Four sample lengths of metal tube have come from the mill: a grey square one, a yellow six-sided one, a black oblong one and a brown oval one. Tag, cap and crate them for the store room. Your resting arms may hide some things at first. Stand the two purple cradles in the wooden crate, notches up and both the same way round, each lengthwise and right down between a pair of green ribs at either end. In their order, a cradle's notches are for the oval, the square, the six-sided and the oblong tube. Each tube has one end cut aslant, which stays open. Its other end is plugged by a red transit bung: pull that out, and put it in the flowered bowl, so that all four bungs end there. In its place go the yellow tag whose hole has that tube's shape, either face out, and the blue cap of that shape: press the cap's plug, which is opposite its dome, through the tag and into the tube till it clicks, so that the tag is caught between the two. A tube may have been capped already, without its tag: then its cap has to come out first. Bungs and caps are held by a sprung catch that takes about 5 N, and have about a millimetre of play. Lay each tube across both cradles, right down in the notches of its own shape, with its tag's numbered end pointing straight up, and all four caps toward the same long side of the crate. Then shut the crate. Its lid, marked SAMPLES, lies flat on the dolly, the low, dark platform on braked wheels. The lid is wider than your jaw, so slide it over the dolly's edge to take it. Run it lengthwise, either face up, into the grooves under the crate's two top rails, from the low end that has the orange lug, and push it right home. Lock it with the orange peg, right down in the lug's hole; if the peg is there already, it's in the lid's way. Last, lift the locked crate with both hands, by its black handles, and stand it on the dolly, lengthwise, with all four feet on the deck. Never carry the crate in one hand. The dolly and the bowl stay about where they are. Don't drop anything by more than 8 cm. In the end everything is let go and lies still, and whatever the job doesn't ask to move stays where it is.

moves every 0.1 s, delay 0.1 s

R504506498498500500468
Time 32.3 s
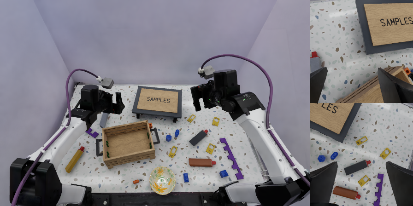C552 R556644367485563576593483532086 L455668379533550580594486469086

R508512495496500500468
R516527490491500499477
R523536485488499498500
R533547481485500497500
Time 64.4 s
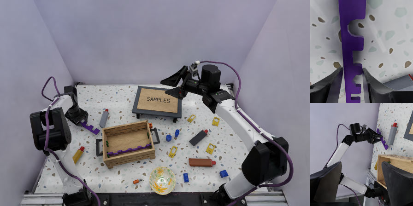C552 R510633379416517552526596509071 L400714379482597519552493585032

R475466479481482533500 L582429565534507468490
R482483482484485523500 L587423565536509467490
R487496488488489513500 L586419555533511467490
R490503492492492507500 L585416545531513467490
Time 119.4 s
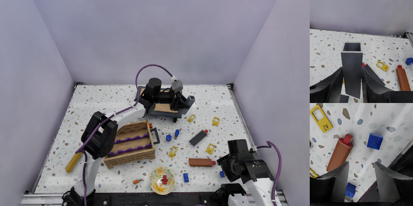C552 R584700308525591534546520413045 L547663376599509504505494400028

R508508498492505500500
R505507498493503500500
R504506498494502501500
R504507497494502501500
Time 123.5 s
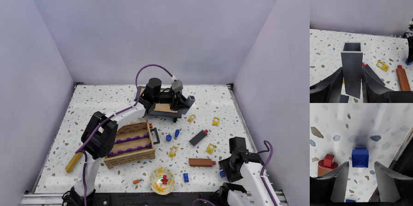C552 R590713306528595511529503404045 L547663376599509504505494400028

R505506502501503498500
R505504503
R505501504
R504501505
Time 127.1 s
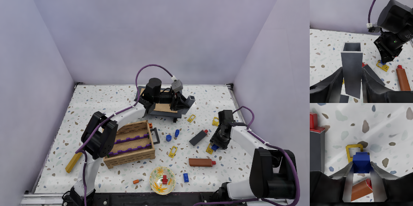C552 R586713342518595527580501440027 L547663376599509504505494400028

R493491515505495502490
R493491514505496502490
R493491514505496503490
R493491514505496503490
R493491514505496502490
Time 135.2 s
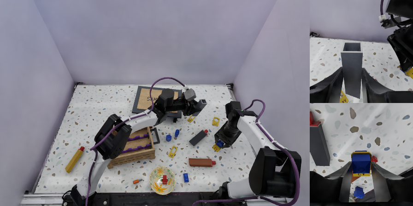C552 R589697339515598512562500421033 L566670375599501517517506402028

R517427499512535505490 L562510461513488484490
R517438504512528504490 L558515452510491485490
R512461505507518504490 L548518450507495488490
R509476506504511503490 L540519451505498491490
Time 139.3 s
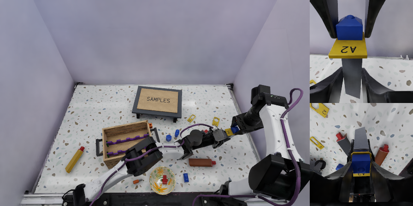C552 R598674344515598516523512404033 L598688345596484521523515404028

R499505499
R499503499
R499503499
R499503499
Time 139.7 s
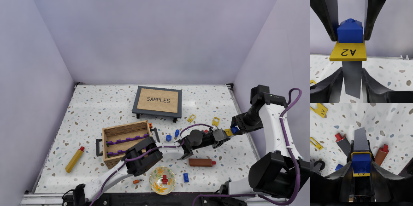C552 R598675344515598515523511403033 L598688345596484521523515404028

R499503499
R499502499
R499502499
R499502499
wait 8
R500501499499500500514
R500501499499500500511
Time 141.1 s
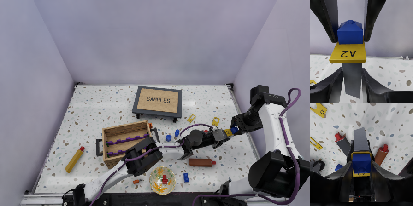C552 R598675344515598514523510403033 L598688345596484521523515404028

R500501499500500500510
hold
hold
hold
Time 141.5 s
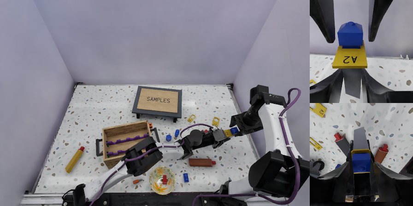C552 R598675344514598514523510403043 L598688345596484521523515404028

R502499499
R504497499501502499500
R506495499502502499500
R507493499503503499500
R506493499503502499500
R505493499503502499500
R504494500503501499500
R504494500503501499500
R504494500503501499500
R504494500503501499500
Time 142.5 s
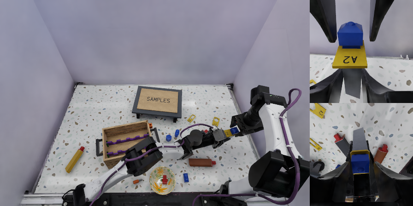C552 R599675343515598513522510403043 L598688345596484521523515404028

R503494500
R502496501
R501498501
R501499502
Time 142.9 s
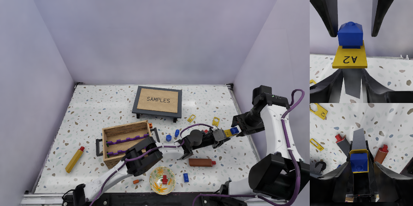C552 R599674343515598515521512403043 L598688345596484521523515404028

R500499502
R500499502
R500499502
hold
R500499502
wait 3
R500499501500500500460
R500500501500500500460
R500500500500500500471
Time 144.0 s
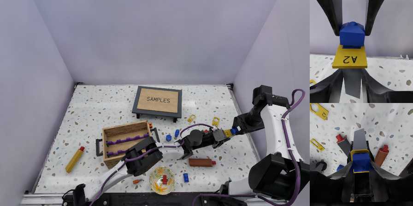C552 R599674343516598516521512403029 L598688345597484521523515404028

R500500500500500500473
R500501500500500500473
R500501500500500500473
R500503500498500500490 L500497500501500499490
R500506501497500501490 L500494500
R500509501496500501490 L500492500501500498490
R500512501495500502490 L500489499502500497490
R500512501495500501490 L500487499502500496490
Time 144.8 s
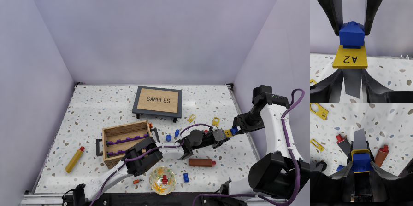C552 R600674344515598515521511403028 L598689345597485521524515404028

R500511500495500501490 L500483499502500495490
R500509500496500501490 L500482499503500495490
R499507500497500501490 L500480499503500495490
R499506499 L500480499503500495490
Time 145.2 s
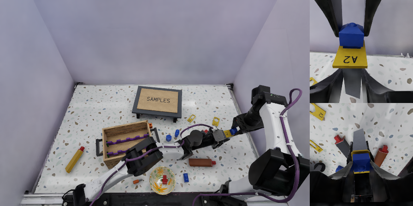C552 R600676344514598512521509403028 L598690345597486522524514404028

R500505499 L500480499503500495490
R499505499 L500480499503500495490
R499505499 L500480499503500495490
R499504499 L500480499503500495490
R500503499 L500481499502500495490
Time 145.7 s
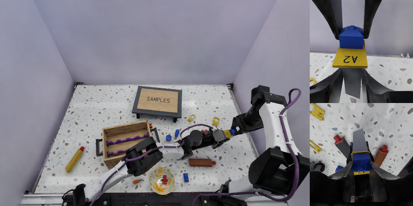C552 R600676344514598512521509403028 L598690345597485522524515404028

R500503499 L500482499502500495490
R500503499 L500482499502500495490
R500503499 L500482499502500495490
R500496498502500499490 L500489499501500497490
R501488497505500498490 L499496499500500499490
R501484496507501497490 L499500500500500500490
R502480496509501497490 L499505500499500502490
R502484496507501497490 L499506500
R503491497504501498490 L500509500498500504490
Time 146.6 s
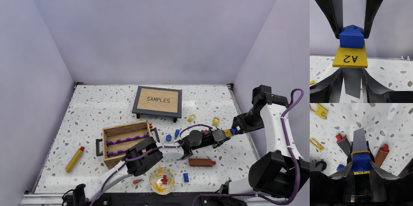C552 R599674344514598515521512403028 L598687345596482522524516404028

R503495498502501498517 L500513500498500505490
R503496498502501498517 L500514500497500506490
R503496498502501498516 L500513500497500506490
R503496498 L501517500497500507490
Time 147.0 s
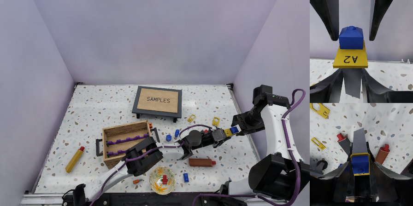C552 R599673344515598517521513403043 L598685345595479521525516405028

R503496498 L501520500496500508490
R503496498 L501520500496500508490
R502496498 L501520500496500508490
R501496496499500500500 L501520500496500508490
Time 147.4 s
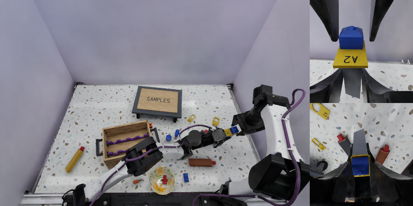C552 R599673344515597517521513403044 L598685345595479521525516404028

R500496494497500501500 L500517501497500507490
R500491494495499502500 L500514502498500505490
R500486494494499502500 L499509503498500503490
R501486498495499502500 L494511511493498506490
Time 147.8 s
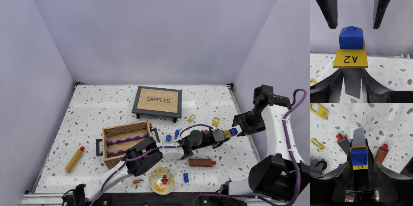C552 R600672343515598516521513403044 L598689345596485522524515404028

R501491500495499502500 L490514518488496511490
R500497498495499502500 L477517530478492519490
R500499498496499502500 L463515540470487524490
R500498498497499501500 L440506548463481527490
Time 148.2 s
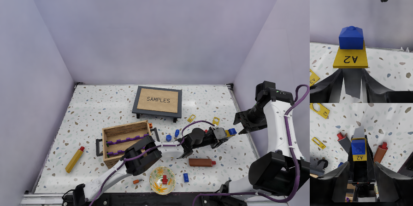C552 R600669343515598514520511403044 L596693348597499524524507403028

R500498498 L423500550460477529490
R500497499 L411494541461475526490
R500498500 L406491531463476524490
L403493516466476521490
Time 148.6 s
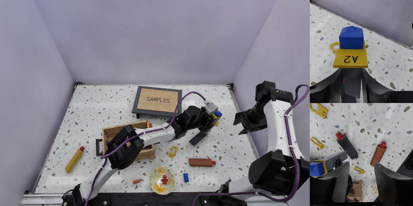C552 R600669343514598513521510403044 L576682364587528540545485412028

L403496506467477519490
L403503497468476517490
L403505493468474516490
L403516488468471516490
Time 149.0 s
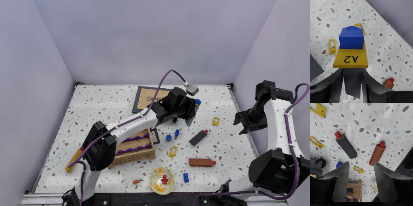C552 R600669343514598511521508403044 L549669368572549549566471431028

L403524484468469516490
L402538476468466517490
L402547471467464518490
L404550465468464519490
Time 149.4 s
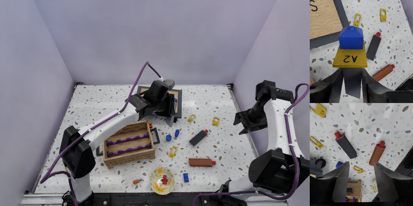C552 R600669343514598511521508403044 L521667364552568552585465460028

L405548462470464520490
L411542460473467519490
L416537459476470518490
L430531464481476515490
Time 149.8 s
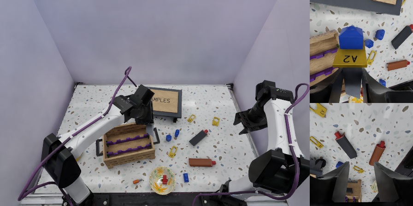C552 R600669343514598511521508403044 L496674354526585546596472496028

L441528469485480513490
L458525478488486510490
L469523484490490508490
L479522490492493507490
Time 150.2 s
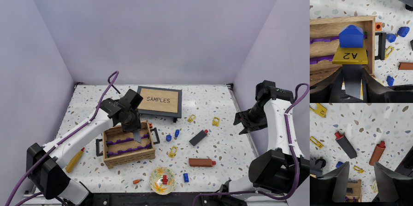C552 R600669343514598511521508403044 L481675346514590541597479515028

L485522492493495507490
L488521493493496507490
L489521494493497506490
L489521494493497506490
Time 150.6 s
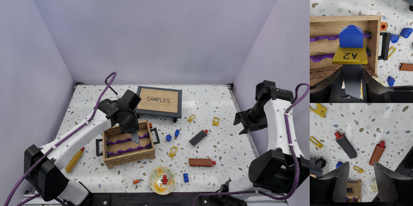C552 R600669343514598511521508403044 L480676345512590541596479517028

L489520494493497506490
L490519495494497506490
L493514497495498505490
L496511499496499503490
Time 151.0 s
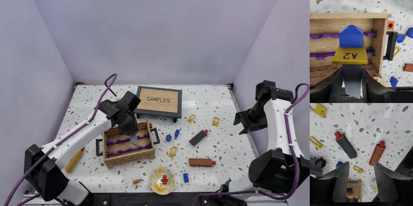C552 R600669343514598511521508403044 L478678344509592538596483520028

L498508500497500502490
L499504500
hold
hold
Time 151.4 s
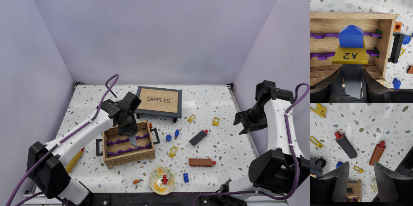C552 R600669343514598511521508403044 L477681344506593536597486521028

hold
L503502501502501500490
L504504503504501500490
L505511503504501501490
L506514506505501500490
L507520504503501501490
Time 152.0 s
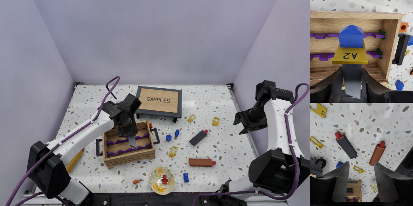C552 R600669343514598511521508403044 L475684343504594535597488522028

L507524502501502502490
L507519502
L507518503500501502490
L507515504500501502490
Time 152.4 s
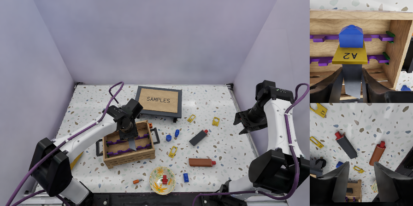C552 R600669343514598512521508403044 L475691343501595533597492522028

L507514504499501502490
L506512503499501502490
L506510502499501502490
L506508501
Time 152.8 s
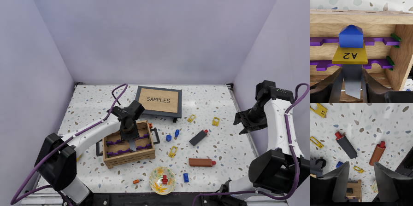C552 R600669343514598512521508403044 L475696343498596529597495522028

L506508501500501501490
L506508502500501501490
L505508501500501502490
L505507501499501502490
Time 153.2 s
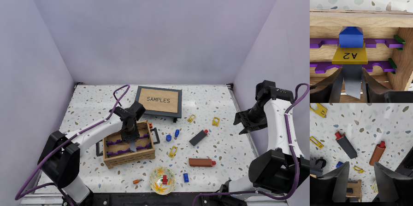C552 R600669343514598512521508403044 L475699343496596527598497522028

L505504501
L506501501
L506498502
L506497502
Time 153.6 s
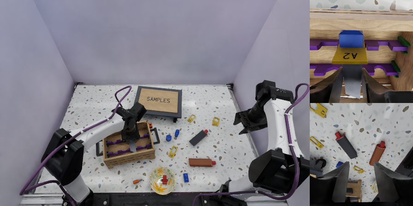C552 R600669343514598512521508403044 L475701343495597525598500522028

L506497502
L506497502
L506497502
L505497503
L503497504
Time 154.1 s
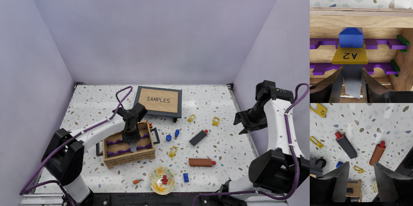C552 R600669343514598512521508403044 L476701342495597525598500521028

L502496504
L502496504
L502497503
L501498502
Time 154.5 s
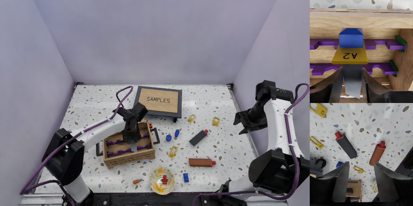C552 R600669343514598512521508403044 L476701343495596526598499521028

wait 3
L500501499
L500503499
L501508499499500501490
L501511499498500502490
L500512498497500502490
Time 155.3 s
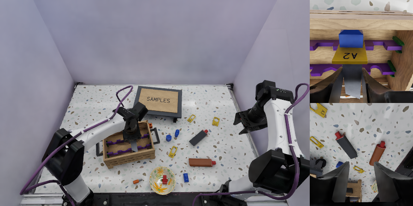C552 R600669343514598512521508403044 L477701344495596527598499521028

L500512498497500502490
L500510498
L500510498498500501490
L500510498
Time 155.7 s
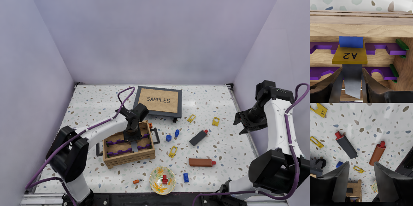C552 R600669343514598512521508403044 L477704344494597525598501521028

L498511496497501502490
L498511496497501502490
L498508496
L499508496
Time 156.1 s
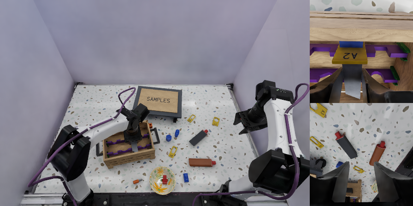C552 R600669343514598512521508403044 L477705344493597524598502522028

L499508496
L499508496
L499508496
L499508496
L499508496
L499508495
R496499503500494500486 L499505495
R491500507501489501486 L499502495
R482499514502477501490 L498496493497500501490
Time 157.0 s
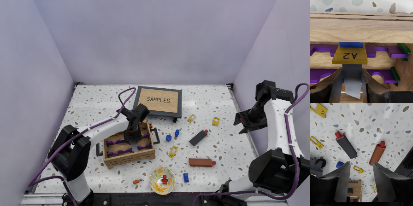C552 R600669343514598511522508403035 L477705344492597524598502522028

R474498521503466501500 L498490492497500502490
R461497528505454501500 L496478489496500502490
R454498532506447501500 L495467488496500502490
R448499531507445501500 L492456489497499502490
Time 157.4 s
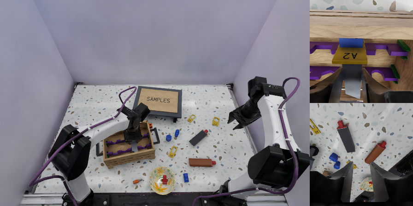C552 R592669349508598516550510414030 L477703344491597523598504521028

R445499530507445501500 L489449489498498503490
R443498527508446501500 L478443496503494505490
R441498525509447501500 L466440503509489507490
R439498521510448501500 L448438516517482510490
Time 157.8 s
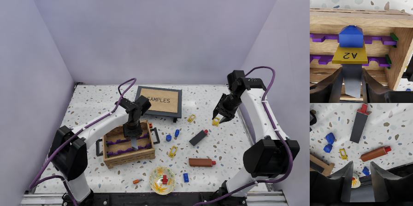C552 R575670357496598522586514452030 L477691345489597523597506523028

R437499518510448501500 L434436528524476511490
R434499515510448501500 L417437534528470513490
R432499513511448502500 L408439534530468515490
R430499509511449503500 L410443530528469513490
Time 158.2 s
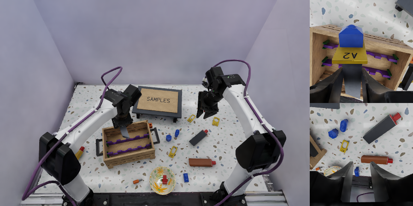C552 R556670362484596523599517500030 L461676354475589538590507544028

R429499505512449503500 L416445528527470510490
R427499501513449504500 L429451522523474507490
R424499497513449505500 L440456518521478506490
R422499492513449506500 L456465510516484504490
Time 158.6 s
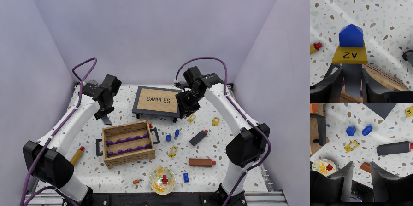C552 R535671362471594520586516548030 L438665362455577544573504568028

R421499488514449506500 L467471505513489503490
R420500484515450507500 L478475501510493501490
R419501481515451509500 L485477500509495501490
R415506482518453512500 L488478499508496501490
